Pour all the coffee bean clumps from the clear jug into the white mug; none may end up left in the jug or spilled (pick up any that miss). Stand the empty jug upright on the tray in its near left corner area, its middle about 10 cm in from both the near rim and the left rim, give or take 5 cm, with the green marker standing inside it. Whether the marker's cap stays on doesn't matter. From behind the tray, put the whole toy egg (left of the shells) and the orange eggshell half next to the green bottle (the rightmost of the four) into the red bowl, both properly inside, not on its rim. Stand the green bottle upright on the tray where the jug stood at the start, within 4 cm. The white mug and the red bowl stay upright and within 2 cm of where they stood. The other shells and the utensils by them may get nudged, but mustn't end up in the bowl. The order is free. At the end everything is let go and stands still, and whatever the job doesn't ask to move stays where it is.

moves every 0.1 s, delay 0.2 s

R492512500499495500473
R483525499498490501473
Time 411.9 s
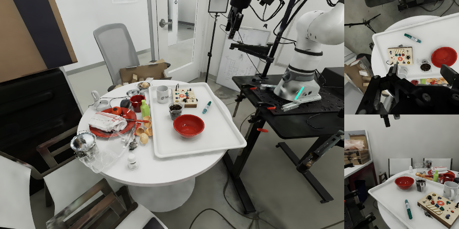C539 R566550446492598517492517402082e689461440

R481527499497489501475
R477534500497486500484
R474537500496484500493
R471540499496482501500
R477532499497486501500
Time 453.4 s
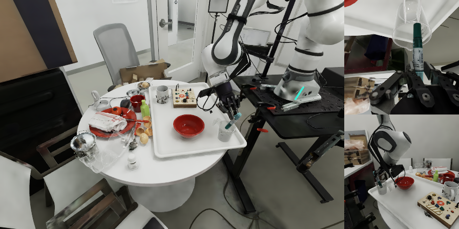C539 R576626388536572441587498550022e610477446

R491525498498498502490
R492519498499498502490
R493513498499498502520
R493510498499498502520e490512510
R494509499499498502520e491511510
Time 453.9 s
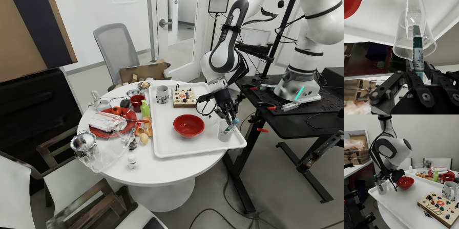C539 R575632388535572440587498549022e605482448

R494510499499498502514
R495510500499498501506
R497508499
R498505499
R499502499
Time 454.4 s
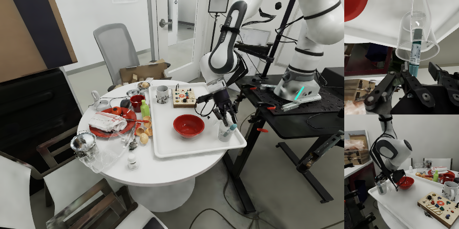C539 R574634388535572440586500551042e603484450

hold
R501498500
R501497501
R501498501
R495486512
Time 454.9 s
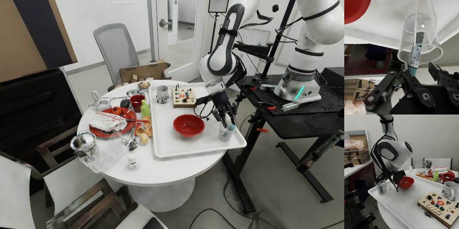C539 R573635387535571440586500551042e602485451

R489474522
R475469522503505500518
R466466519504510499518
R463469513506512498516e516483499
R461475505506514497507e511489496
R460481499507516496500
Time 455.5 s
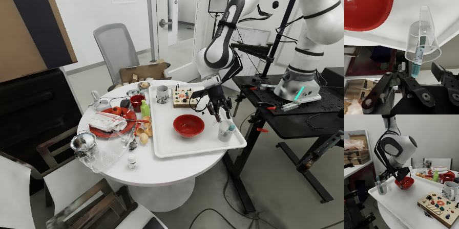C539 R565630392530574440588502547056e605482452

R460486496507517497500
R458490494508518497500
R455491492508519498500
R456492491508518498500
R454494491508519498500
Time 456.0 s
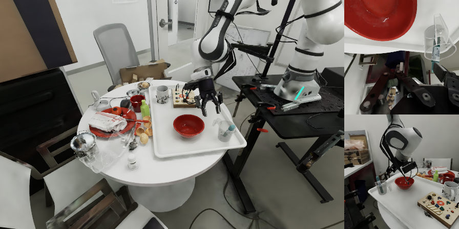C539 R547623393518579442596499528059e606480450

R452497492508520498500
R453499493508519498500
R452502492508520498500
R450505492508520498500
R452507493508519498500
